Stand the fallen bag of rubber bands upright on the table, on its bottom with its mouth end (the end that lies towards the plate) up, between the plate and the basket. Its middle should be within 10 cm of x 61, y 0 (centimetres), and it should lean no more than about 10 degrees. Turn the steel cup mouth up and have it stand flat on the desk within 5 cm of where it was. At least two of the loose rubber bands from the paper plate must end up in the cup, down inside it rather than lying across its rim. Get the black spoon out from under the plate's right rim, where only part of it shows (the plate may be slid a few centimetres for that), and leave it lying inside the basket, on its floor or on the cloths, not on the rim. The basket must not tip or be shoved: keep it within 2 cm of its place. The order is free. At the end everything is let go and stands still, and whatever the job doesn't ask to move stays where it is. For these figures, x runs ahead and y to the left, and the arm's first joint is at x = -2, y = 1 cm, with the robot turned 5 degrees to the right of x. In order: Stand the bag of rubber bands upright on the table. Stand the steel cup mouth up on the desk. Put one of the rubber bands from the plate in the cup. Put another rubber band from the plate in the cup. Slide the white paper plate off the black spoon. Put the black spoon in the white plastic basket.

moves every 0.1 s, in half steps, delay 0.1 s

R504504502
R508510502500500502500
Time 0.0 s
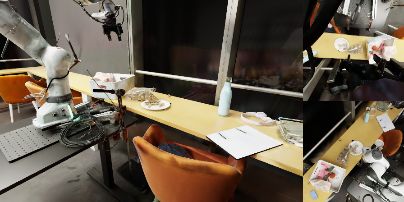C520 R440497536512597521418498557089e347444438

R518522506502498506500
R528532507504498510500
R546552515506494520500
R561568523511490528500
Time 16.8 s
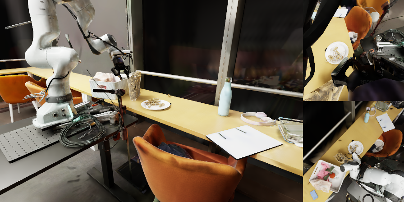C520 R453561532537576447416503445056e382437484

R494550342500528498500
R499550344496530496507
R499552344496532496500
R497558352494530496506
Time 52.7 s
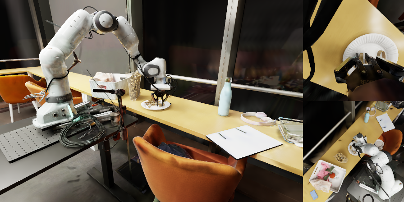C520 R516612535500600500401500511027e432472500

R498500500500502500479
R498500500500502500488
R498500500500502500488
R498500500500500500488
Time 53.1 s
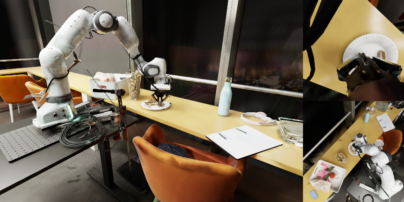C520 R516612535500600500401500511012e432472500

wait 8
R498494498
R498486498
R498470498
R498454498
R496432494
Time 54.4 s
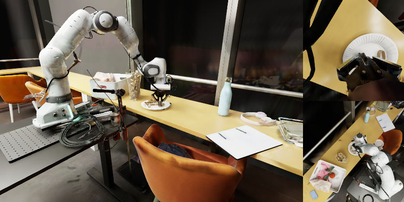C520 R516612535500600501401500511012e431472499

R488416490
R471410475
R457412461
R426422432
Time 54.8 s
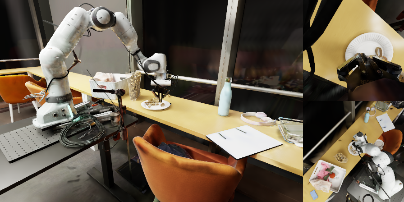C520 R516603536502600502401501512012e428467498

R404432406
R379436383
R367436371
R361434365480496502490
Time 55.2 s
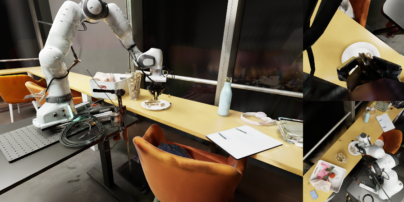C520 R506595524499600501401499514012e420456492

R357432363464498505490
R355430367440502509490
R353430375424506514490
R361432379412508514490
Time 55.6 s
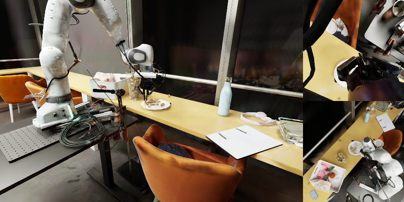C520 R487589503494598480401497513012e408446486

R371434381406508512490
R383448379406506510490
R393460376408506508490
R405478380418504506490
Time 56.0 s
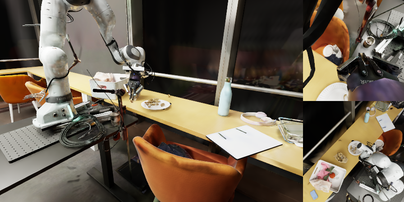C520 R465581486484577439402495518012e402443489

R415492388428502504490
R438500409448500501490
R454502427464500501490
R475496449478500498490
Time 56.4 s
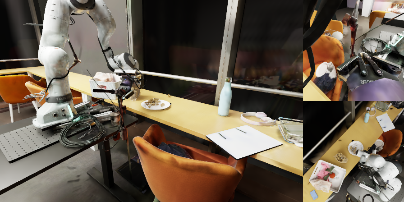C520 R451581471481553417402497521012e404446494

R487490462488500496490
R495486476492498496490
R500484482494498494490
R502486488496498494490
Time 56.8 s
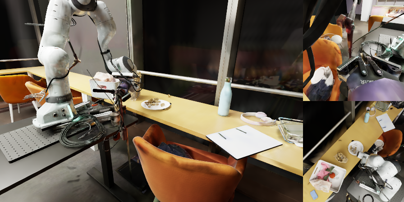C520 R448583466479548415403497522012e406447495

R504486490496498494490
R506486492498498496490
R506484494498498496490
R506484494498498496490
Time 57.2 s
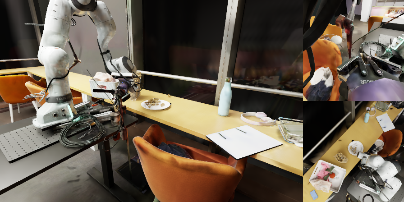C520 R447583465479547414403498522012e406447495

R506486494498496496490
R506486496
R502488498
R500490500
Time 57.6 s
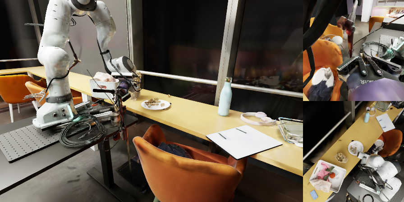C520 R448582464481547414402499521012e405447495

R498494500
R498496498
hold
hold
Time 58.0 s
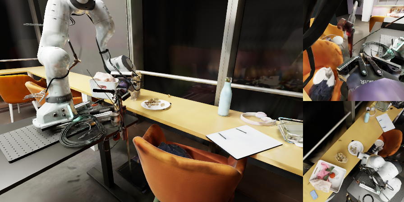C520 R448581464482548414402500521012e404446495

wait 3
R502506502
R500512502
R500520502
R500530502
R500542502
R502554502
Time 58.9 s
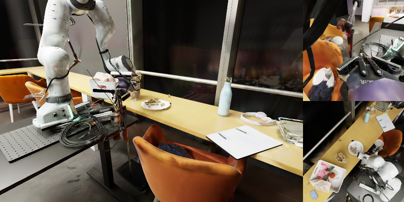C520 R447581464481547414402500521012e404447495

R504560504
R506560506
R508556508
R508550508
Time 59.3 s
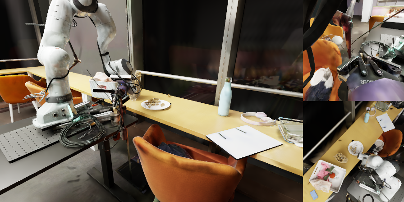C520 R446586463481546413402500521012e407449497

R508544510
R508540510
R508534510
R508530510
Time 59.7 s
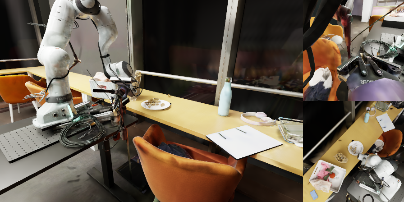C520 R446589463481546413402500521012e409451499

R508528510
R508526510
R508524512502500498516
R506522508502500500516
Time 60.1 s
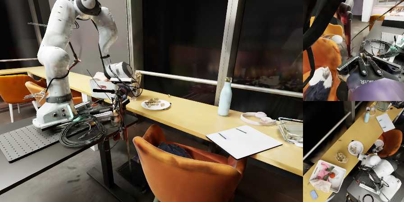C520 R446591463482546413402500521012e410452500

R504516504502502500516
R502510502500502500507
hold
hold
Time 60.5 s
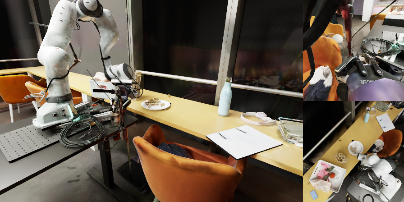C520 R447593464482546413402500520028e411453502

R496498500
R496496500
R496496500
R496496500
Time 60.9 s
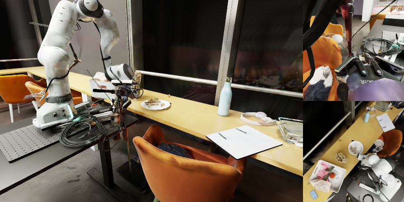C520 R447593464482546413402500521028e411454502

R496496502
R496496502
R498496500
R498496500
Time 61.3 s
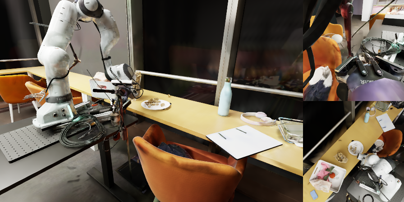C520 R447593464481547414402500521028e411454502

R498496500
R498496500
R498496500
R498496498
R498496498
R498496498
R496498498
R496498496
R498498498
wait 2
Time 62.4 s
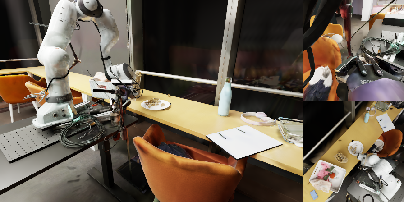C520 R447593464481547414402500521028e411453501

hold
R500494502
R502488506
R504476516
R507464526
R517456540502498502500
R525452551504498502500
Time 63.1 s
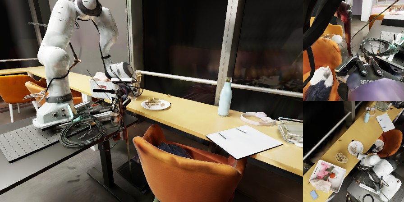C520 R447590466481547414402501522028e410452500

R547462565512498500500
R564474575520498498500
R592492592532496495500
R612506608542496495500
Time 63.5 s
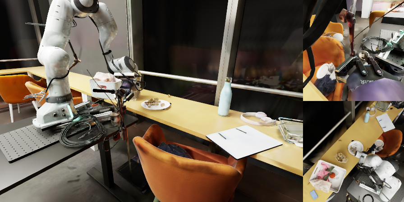C520 R453584474482553417402502522028e407449498

R631520619554496491500
R643526623560496491500
R647530623564500485495
R647530623566504479495
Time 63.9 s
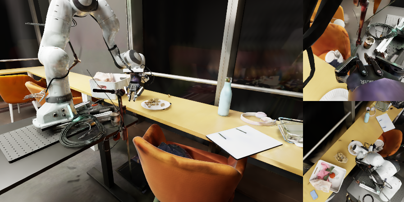C520 R470585492486574434403502522027e407448496

R647532625565512475495
R647536625563516475500
R647540627561520477500
R651546627562522479500
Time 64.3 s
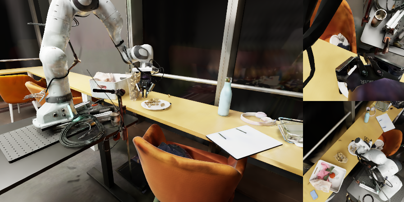C520 R490586510494593464406506532022e410449493

R647558625558524481500
R643570621552522483500
R627586611544518487500
R612600604538514491500
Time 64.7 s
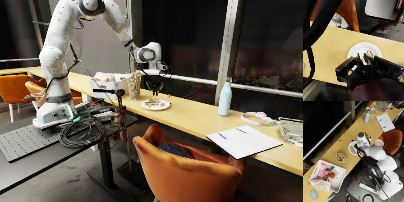C520 R509588527501600494412504547022e418455493

R588598584524508493500
R571592566514502496500
R553576549506498498500
R543562539
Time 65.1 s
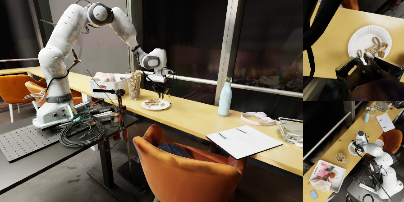C520 R519597538504600506415500553022e428464495

R533550527
R526542519
R518538514
R514536512
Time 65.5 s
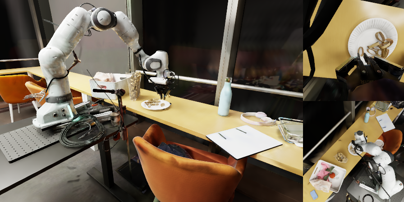C520 R522600541504600507415500553022e431469497

R510534510
R508534510
R508534510
R508534508
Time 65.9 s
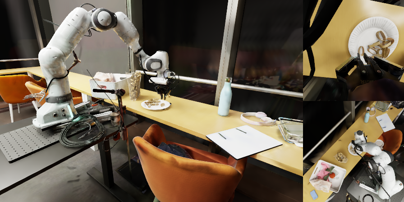C520 R523601542504600507415500553022e431470497

R508532508
R506524506
R506512504
R504500504
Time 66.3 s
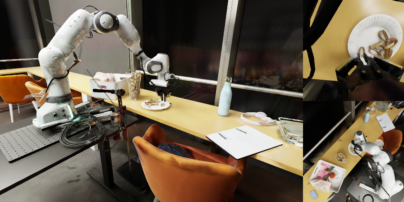C520 R523605542503600507415499552022e433472498

R502494502
R500492500
R498494498
R496496496
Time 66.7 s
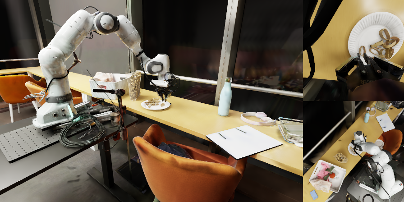C520 R524605543504600508414499552022e433473498

R496496494
R496496494
R496496494
R496496496
R494496496
R494496498
R494496498
R496498498
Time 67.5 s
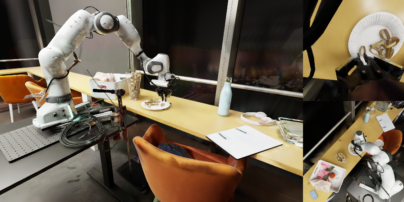C520 R524605543504600507414500552022e433473498

R496498498
hold
hold
hold
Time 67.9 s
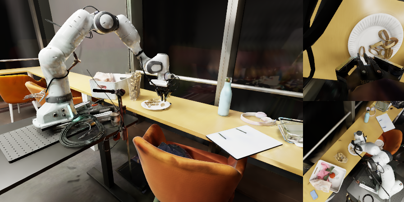C520 R524605543504600507414500552022e433472498

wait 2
R504504500
R506506500500498500500
R508512500500496500500
R512516500500494500500
R514524500500492500500
R518530500500492500500
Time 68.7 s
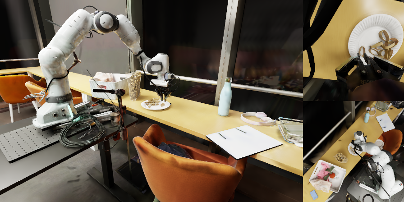C520 R524605542504600507413500550022e433472498

R518538502
R518542502
R516540502
R516536502
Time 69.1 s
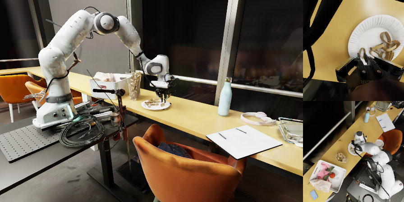C520 R523608542504600507412500548022e433474498

R514530502
R512524502
R512520502
R510518502
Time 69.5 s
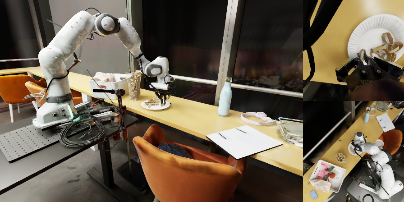C520 R523610541504600507412500548022e434475499

R510516500
R510516500
R510516500
R510516500
R510516500
R510514502
R508510504
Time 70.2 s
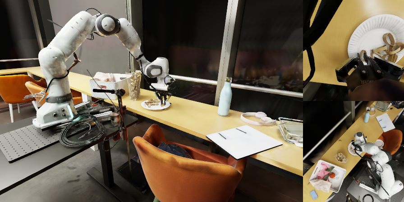C520 R523612541504600507412500548022e435476498

R508504508
R506500508
R504498506
hold
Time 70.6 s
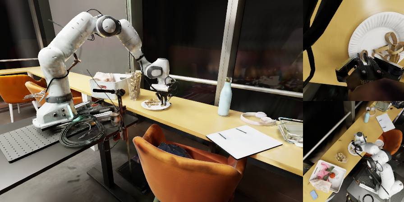C520 R524613541504600508412500548022e436477498

hold
R496500496
R496500496
R496500496
R496500496
R496500496
R496498498
R496498498
R496498498
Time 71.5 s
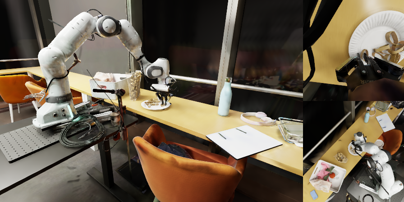C520 R525613542504600508412500547022e436477498

R496498498500500500479
R496498498500500500479
R496498498500500500481
R496498498500500500491
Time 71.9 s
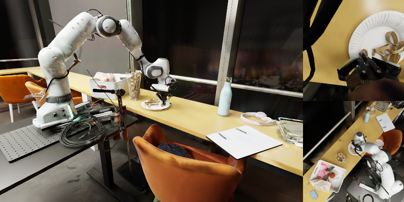C520 R524613542504600508412500547008e436477498

R496498498500500500495
hold
hold
hold
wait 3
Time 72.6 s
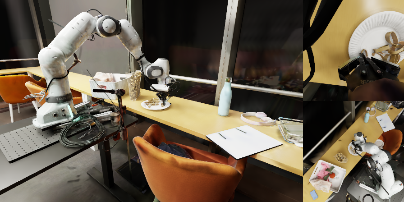C520 R524613541504600508412500547005e436477498

hold
hold
hold
R504498502
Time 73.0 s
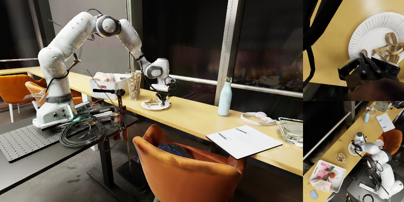C520 R524613541504600507412500547004e436477498

R504498502
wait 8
R502494502
R502488502
R502470500
R500456500
R494438494
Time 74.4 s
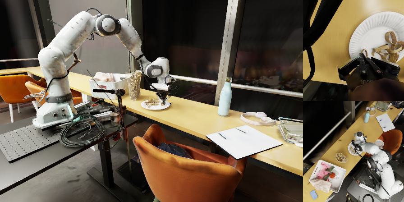C520 R524611542505600508412500547004e435476498

R484428488498498504496
R463428471498494504496
R447432457498492506496
R410444428496486504496
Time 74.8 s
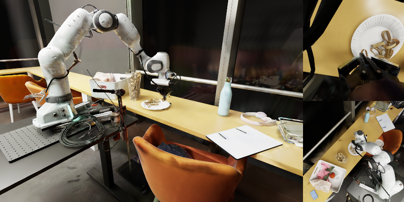C520 R525601541507599509411502546004e432470496

R382452403496480504496
R359456383496476502496
R347456371498474500496
R341454363482474504496
